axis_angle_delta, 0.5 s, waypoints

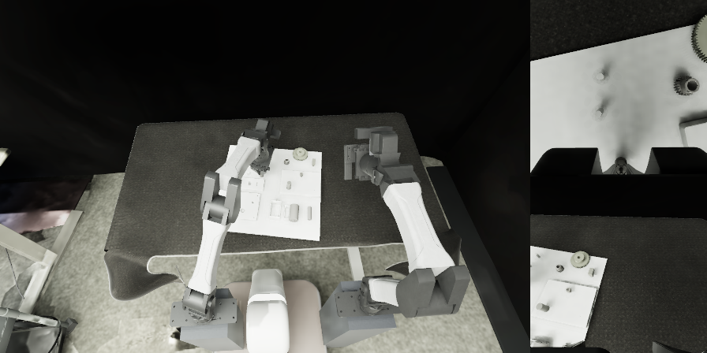R 340 -243 227, 74 2 -67, 2 -100 0, 73. L 484 56 30, 31 -13 -94, -38 -93 0, 10. Camera -164 48 996, 55 -1 -84, -5 -100 -3

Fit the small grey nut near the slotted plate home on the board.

right position: 0.0 0.0 0.0; rotation: -0.20 0.90 0.37 0.1
left position: 0.7 4.4 4.0; rotation: -0.29 -0.78 0.56 8.3; gripper: 0.0
